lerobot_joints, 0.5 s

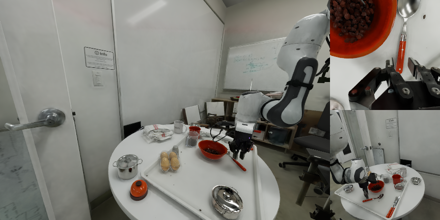R joints -29 37 14 -136 -45 169 -113, 450 -53 55, -1 1 -100, -65 -76 -1, 32. Camera 414 609 436, 62 -74 -24, -76 -65 2
{"j1.pos": -28.7, "j2.pos": 37.1, "j3.pos": 13.6, "j4.pos": -135.6, "j5.pos": -44.9, "j6.pos": 168.8, "j7.pos": -112.5, "grip.pos": 37}

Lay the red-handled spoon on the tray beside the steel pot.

{"j1.pos": -27.4, "j2.pos": 37.1, "j3.pos": 12.3, "j4.pos": -135.5, "j5.pos": -45.5, "j6.pos": 169.2, "j7.pos": -112.5, "grip.pos": 38}
